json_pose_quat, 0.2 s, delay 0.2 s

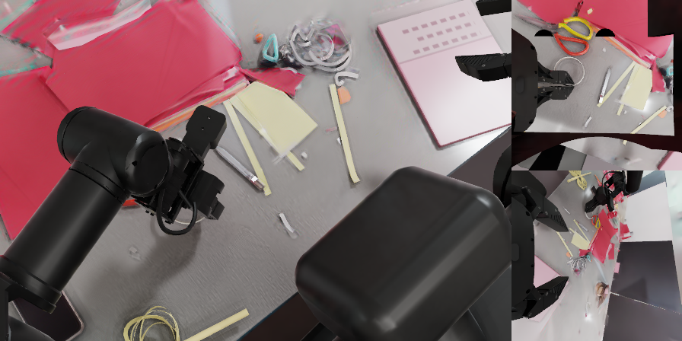R 266 -445 260, 73 33 -60, 39 -92 -3, 108. L 382 -24 50, 5 -16 -99, -94 -34 1, 4. Camera 55 165 1028, 30 -28 -91, -68 -74 0
{"right": {"position": [0.266, -0.445, 0.260], "rotation": [0.103, -0.877, -0.170, -0.438], "gripper": 0.108}, "left": {"position": [0.382, -0.024, 0.050], "rotation": [0.051, 0.815, -0.573, 0.067], "gripper": 0.004}}

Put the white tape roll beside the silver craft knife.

{"left": {"position": [0.410, -0.075, 0.022], "rotation": [0.051, 0.816, -0.572, 0.070], "gripper": 0.000}}
